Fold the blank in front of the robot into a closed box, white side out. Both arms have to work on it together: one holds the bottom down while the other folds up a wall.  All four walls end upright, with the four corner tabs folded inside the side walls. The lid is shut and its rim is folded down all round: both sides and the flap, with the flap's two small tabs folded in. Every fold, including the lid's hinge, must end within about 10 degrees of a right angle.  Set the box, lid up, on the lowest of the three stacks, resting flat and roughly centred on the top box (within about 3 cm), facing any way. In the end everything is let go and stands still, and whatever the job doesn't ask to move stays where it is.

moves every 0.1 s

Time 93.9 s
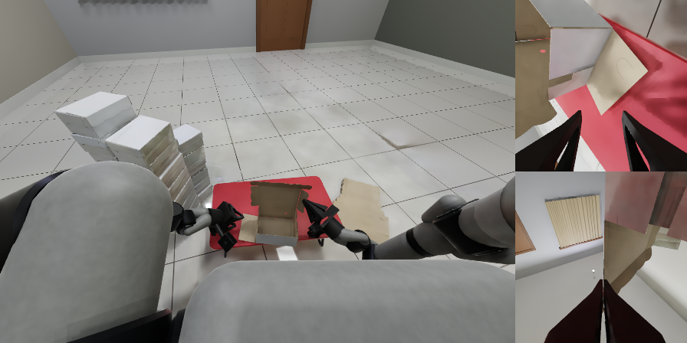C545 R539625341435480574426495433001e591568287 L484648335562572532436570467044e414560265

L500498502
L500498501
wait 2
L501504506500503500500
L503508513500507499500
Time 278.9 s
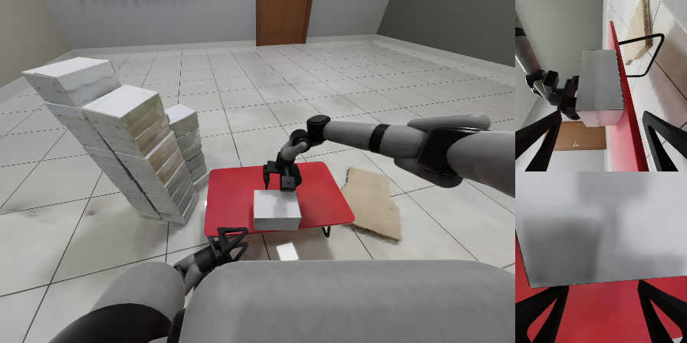C545 R515625348486597480401486501078e576543303 L491625306585504552497600498089e455602208

R499517498499500500500
R499514499
R499509495
R500505491e507507496
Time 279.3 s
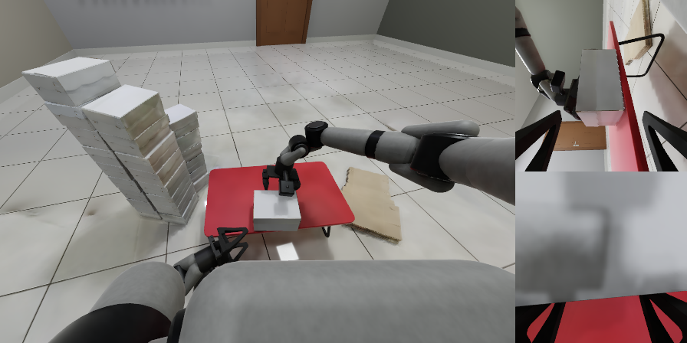C545 R514628347485597480401485501078e576546303 L491625306585504552497600498089e455602208

R500503490e510505495
R504505490
R506504492
R504504491
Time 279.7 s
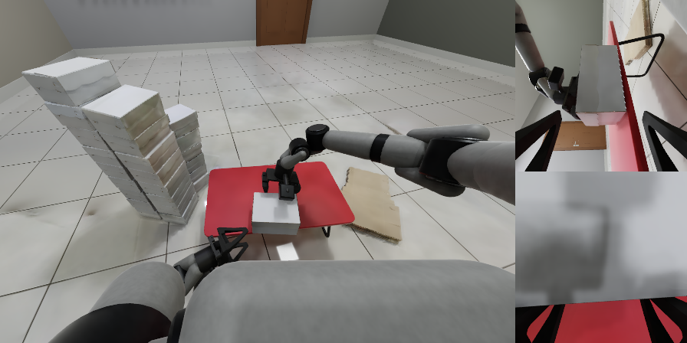C545 R514629343485597480401485501078e579546302 L491625306585504552497600498089e455602208

R503503492
R502502493
R502502493499501499500
R502503494
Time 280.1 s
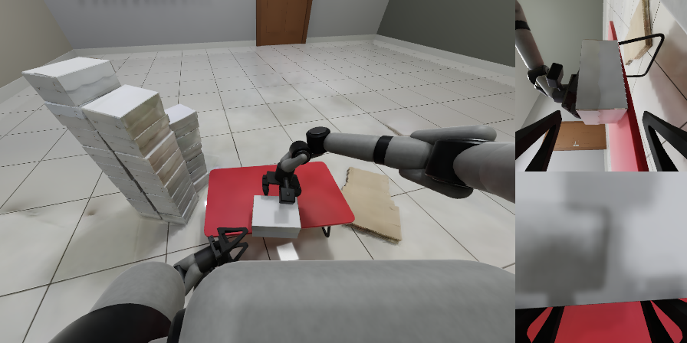C545 R515629341485597479401485502078e581546301 L491625306585504552497600498089e455602208

R502503496
R503503495
R502502494
R502502494
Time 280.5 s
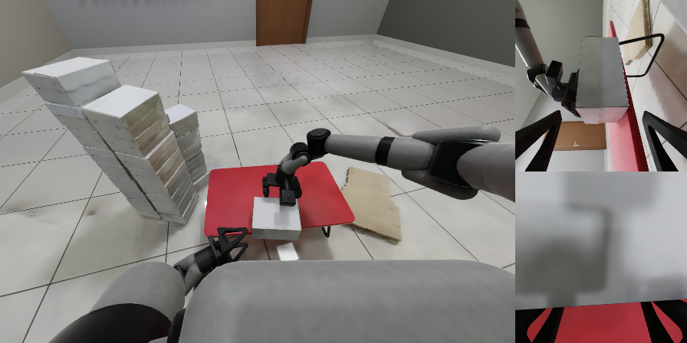C545 R515630339486597479401486502078e582546300 L491625306585504552497600498089e455602208

R502502495
R502502495
R502502495
R502501495
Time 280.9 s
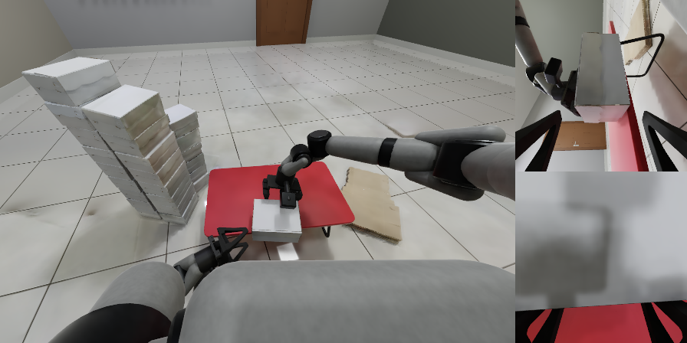C545 R515630337486597479401486502078e583546300 L491625306585504552497600498089e455602208

R502501495
R502501496
R501502498
R501502500
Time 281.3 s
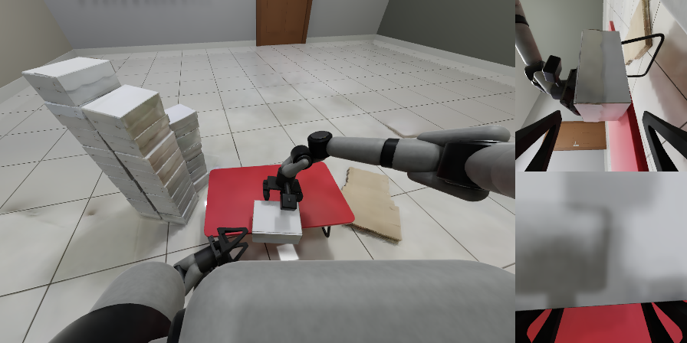C545 R515630336486597479401486502078e584545299 L491625306585504552497600498089e455602208

hold
hold
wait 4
R501496502
R501490504
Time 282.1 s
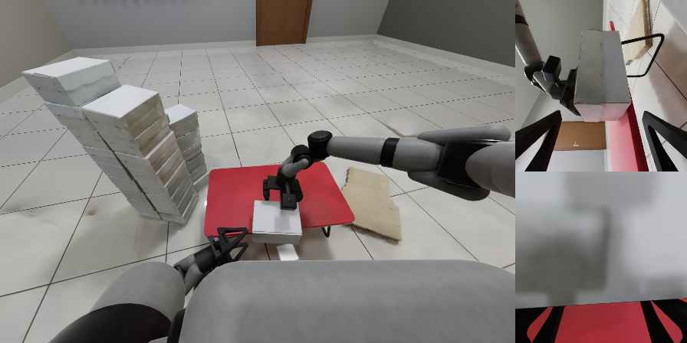C545 R515629336486597479401486503078e584545299 L491625306585504552497600498089e455602208

R501486506
R502485507
R502486507
R502488507
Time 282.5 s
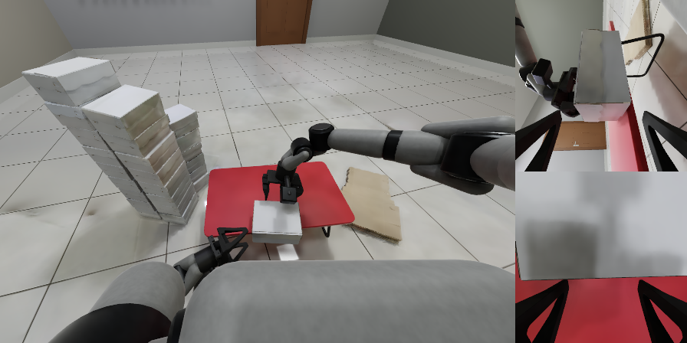C545 R514624337486597479401486502078e584542300 L491625306585504552497600498089e455602208

R501488504501501500512 L501501501
R500487502502501500512 L503501502
R500484502502501500508 L504502502
R499484501 L504501503
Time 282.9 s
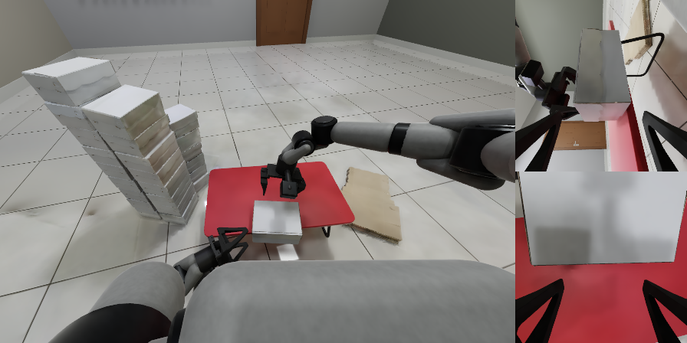C545 R514618338485597481401485503089e585538299 L491625306585504552496600498089e456602208

R500485500501501499500 L504501504
R500486500 L505501504
R499486500502501500500 L505501504
R500486500 L505501504
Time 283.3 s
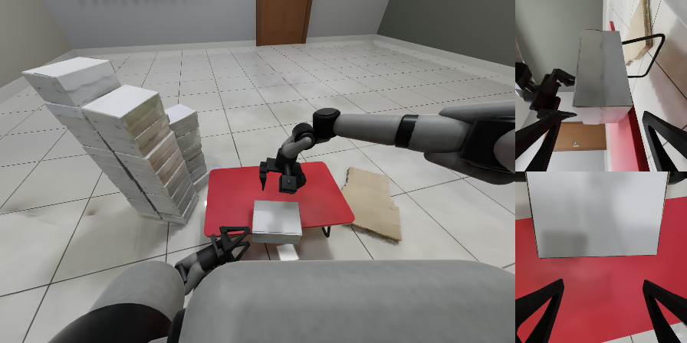C545 R513612339484597483401485504089e586535298 L492625307586504552497600498089e456602209

R501486499 L505501504
R502486499501501500500e508496495 L505501504
R503486498502501500500e509496494 L505501504
R503485499 L505501504
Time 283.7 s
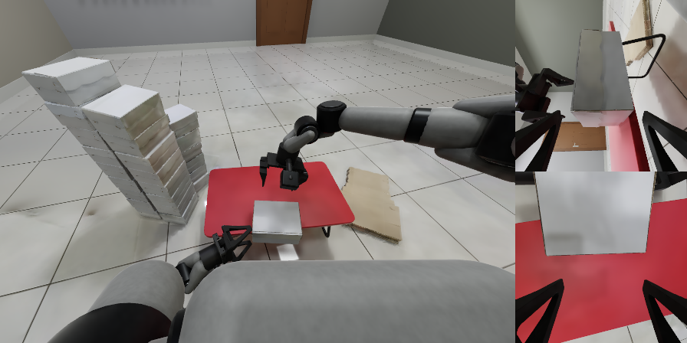C545 R513606337484597484401484505089e589532297 L494625308586504552497600498089e457603209

R504486499502501500500 L505502505
R503484500 L505502505
R502483499502501500500 L505501505
R503487500 L504501504
